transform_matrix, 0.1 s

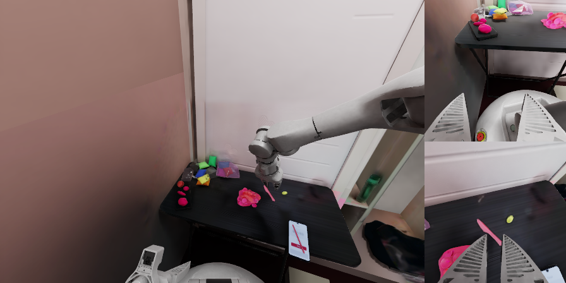R 446 -249 78, 31 -32 -89, -58 -81 9, 29. L 188 168 -22, 69 -15 -71, -21 -98 0, 119. Base. Camera -121 24 645, 86 0 -50, -1 -100 0
right matrix: 0.753 -0.578 0.314 0.446 -0.488 -0.811 -0.324 -0.249 0.442 0.091 -0.892 0.078; gripper: 0.029
left matrix: 0.693 -0.211 0.689 0.188 -0.150 -0.977 -0.148 0.168 0.705 -0.001 -0.709 -0.022; gripper: 0.119
base: 0.000 0.000 0.000

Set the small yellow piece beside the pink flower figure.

right matrix: 0.627 -0.717 0.303 0.447 -0.617 -0.695 -0.368 -0.269 0.475 0.044 -0.879 0.077; gripper: 0.030
left matrix: 0.694 -0.211 0.689 0.188 -0.150 -0.978 -0.148 0.168 0.704 0.000 -0.710 -0.022
